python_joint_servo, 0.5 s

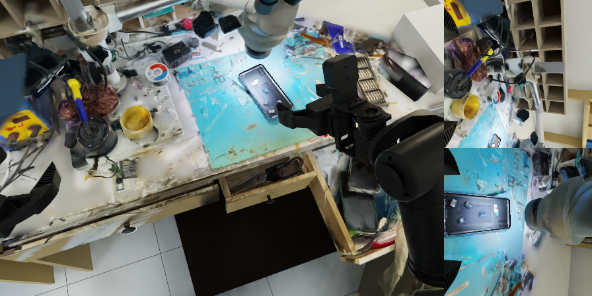R joints -25 -24 12 -120 -36 78 2, 563 -137 95, 70 39 -59, 49 -87 0, 94. L joints 25 9 50 -160 29 61 -35, 365 342 200, 93 -24 -27, -25 -97 0, 94. Camera 153 14 703, 42 1 -91, 3 -100 0
right.servo_j([-0.442, -0.418, 0.202, -2.097, -0.621, 1.362, 0.034])
right.gripper.move(0.094)
left.servo_j([0.445, 0.156, 0.876, -2.794, 0.511, 1.058, -0.611])
left.gripper.move(0.094)

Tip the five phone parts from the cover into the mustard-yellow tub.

right.servo_j([-0.544, -0.404, 0.316, -1.941, -0.596, 1.313, 0.053])
right.gripper.move(0.087)
